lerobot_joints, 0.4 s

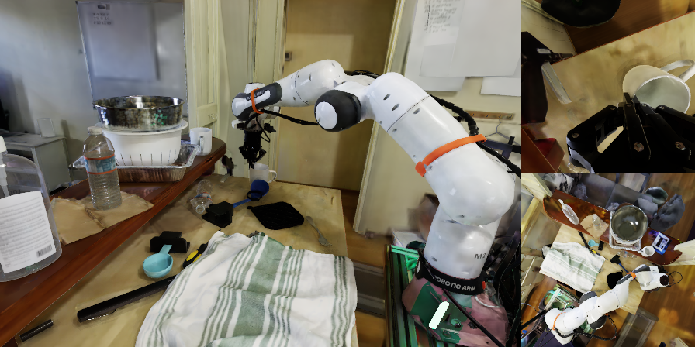R joints -20 53 -19 -60 18 111 -118, 664 -398 91, 0 0 -100, -99 17 0, 6. Camera 226 639 507, 33 -87 -37, -93 -37 5
{"j1.pos": -19.9, "j2.pos": 53.2, "j3.pos": -19.3, "j4.pos": -59.6, "j5.pos": 17.6, "j6.pos": 111.0, "j7.pos": -118.5, "grip.pos": 6}

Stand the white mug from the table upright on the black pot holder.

{"j1.pos": -20.6, "j2.pos": 52.5, "j3.pos": -19.6, "j4.pos": -55.1, "j5.pos": 17.1, "j6.pos": 105.9, "j7.pos": -117.9, "grip.pos": 0}
